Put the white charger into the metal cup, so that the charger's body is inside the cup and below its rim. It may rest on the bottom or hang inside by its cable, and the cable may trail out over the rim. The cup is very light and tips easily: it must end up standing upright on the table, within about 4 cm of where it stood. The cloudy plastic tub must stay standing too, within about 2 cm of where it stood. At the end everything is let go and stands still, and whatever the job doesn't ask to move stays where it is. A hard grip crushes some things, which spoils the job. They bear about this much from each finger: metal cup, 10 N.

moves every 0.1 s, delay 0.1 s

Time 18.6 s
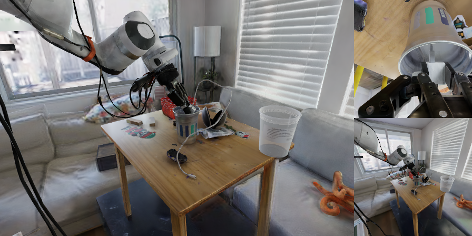C522 R505563414550586488522501598027e406484324

R499508501501500497490
R500508501
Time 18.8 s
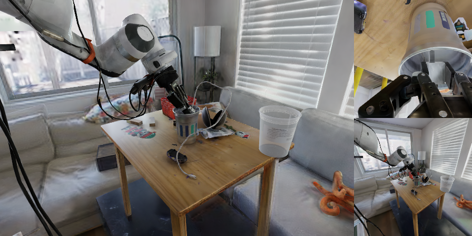C522 R505565414550586488522501598027e406484324

R500507501
R500503500
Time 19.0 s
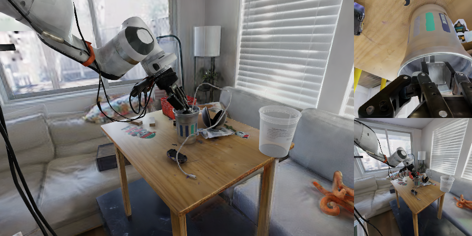C522 R505566414551585488521500598027e406484324

R500500501
R501498501
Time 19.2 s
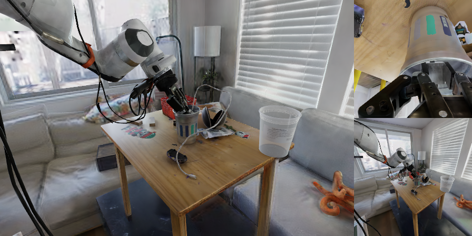C522 R505567414551585488521500598027e406484324

R501497501
R501497501
R501497501
R501498501
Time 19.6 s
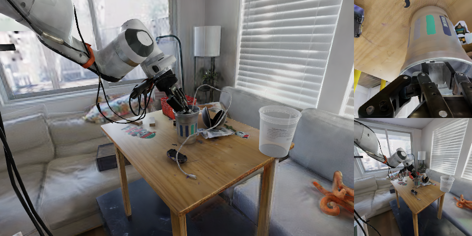C522 R505567414552585488522500598027e406484324

hold
hold
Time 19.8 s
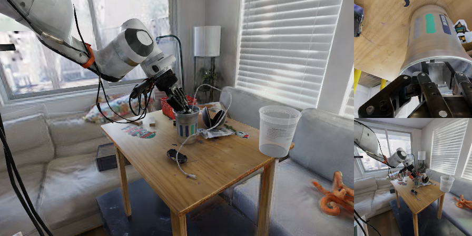C522 R505567414552585489522500598027e406484324

hold
hold
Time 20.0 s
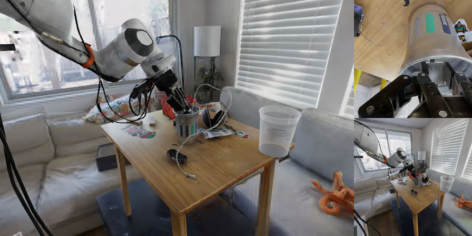C522 R505567414552585489522500598027e406484324

R495500499
R492500498
R492500497
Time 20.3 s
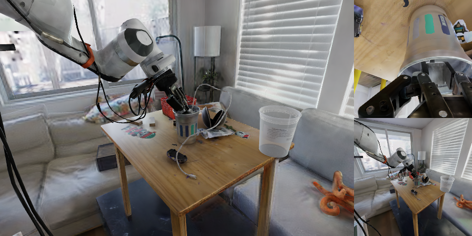C522 R504567414552585489522499598027e406484324

R491500496
R490500495
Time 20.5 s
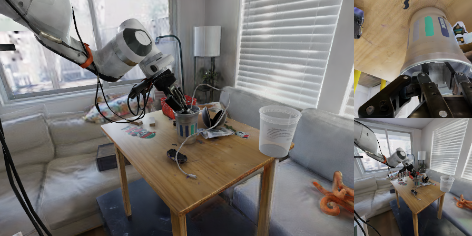C522 R503567415552584489522499598027e405484324

R491501495
R490501495
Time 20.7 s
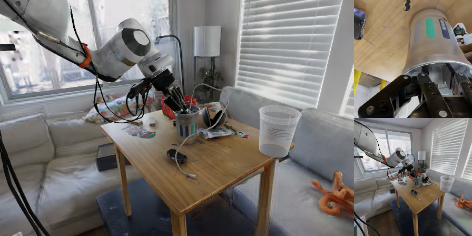C522 R502567414552584489522499598027e405484323

R490501495
R492500495
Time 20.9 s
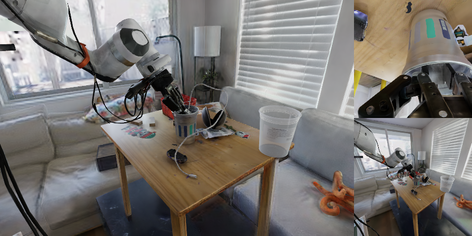C522 R501567414552584489522499598027e404484322

R494500496
R496500497
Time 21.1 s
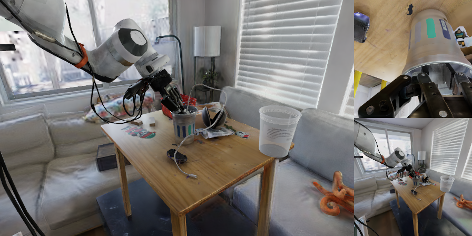C522 R500567414553584489522499598027e403483322

R497501497
R498501498
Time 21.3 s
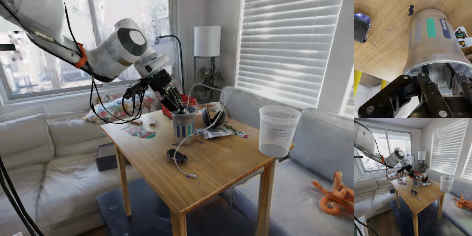C522 R500567413553584489522499598027e403483322

R498501498
R498500499
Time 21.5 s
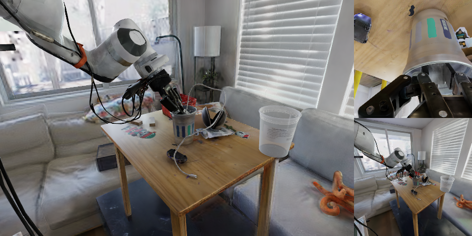C522 R500567413553584489522499598027e403483322

R499500499
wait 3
R499500500499501500514
